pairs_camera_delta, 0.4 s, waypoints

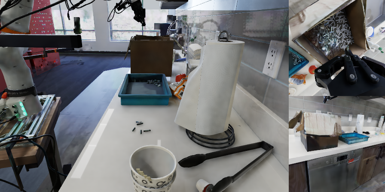R -5 -501 1241, 36 69 63, 46 -72 52, 5. Camera 380, 0 -92 -39

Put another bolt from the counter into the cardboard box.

position x=+6 y=-2 z=-6 rotation rx=-0.6 ry=+0.3 rz=+0.2 grip=-5
